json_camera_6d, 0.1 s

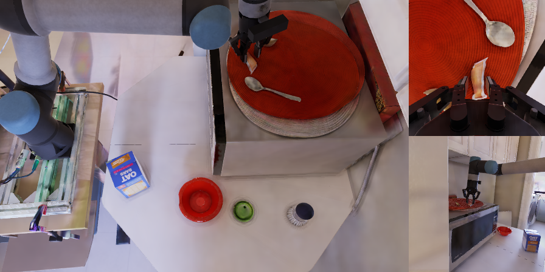R 135 -239 764, 10 44 89, -91 41 -10, 34. Camera 925, 1 -44 -90
{"arm": {"position": [0.135, -0.239, 0.764], "rotation": [0.411, 0.801, -0.436, -0.906, 0.411, -0.100], "gripper": 0.034}}

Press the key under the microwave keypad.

{"arm": {"position": [0.135, -0.243, 0.756], "rotation": [0.411, 0.800, -0.437, -0.906, 0.412, -0.099], "gripper": 0.034}}
